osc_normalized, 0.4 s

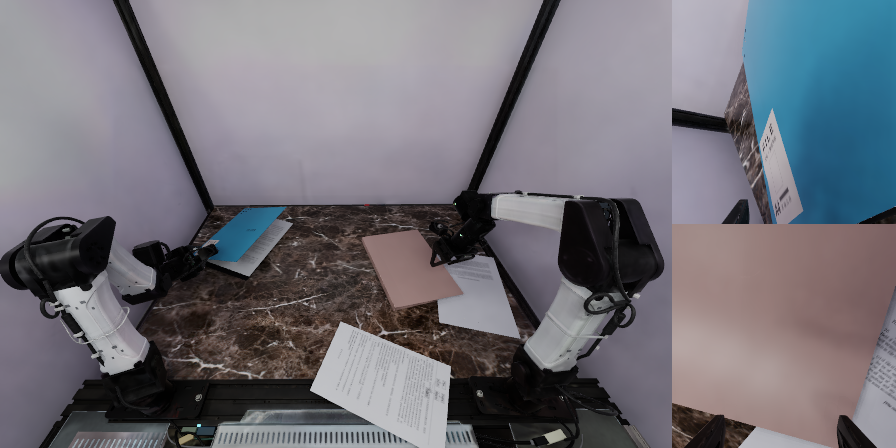R 338 -321 86, 8 29 -95, 33 -91 -25, 64. L 404 466 55, 89 -14 -43, -44 -43 -79, 43. Camera -165 3 675, 76 0 -65, 0 -100 -1

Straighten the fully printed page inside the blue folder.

[-0.072, -0.239, -0.062, -0.043, 0.144, -0.135, -0.24, 0.011, -0.022, 0.014, 0.214, -0.046, -0.009, -0.35]
